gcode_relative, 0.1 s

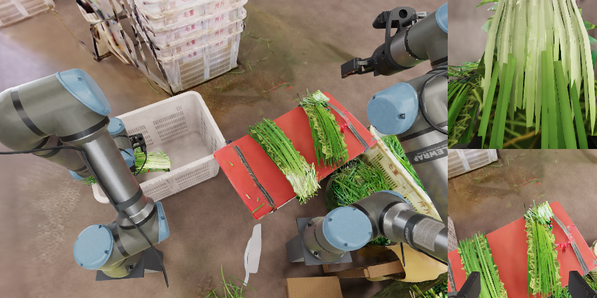R 374 -415 871, 50 2 -87, 1 -100 -1, 88. L 421 416 315, -4 8 -100, -93 -36 1, 86. Camera -119 -15 1387, 48 -1 -88, -7 -100 -2

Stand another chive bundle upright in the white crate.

T2 G91 G1 X-1.9 Y4.3 Z-13.5 A4.4 B1.9 C0.1 S45.7
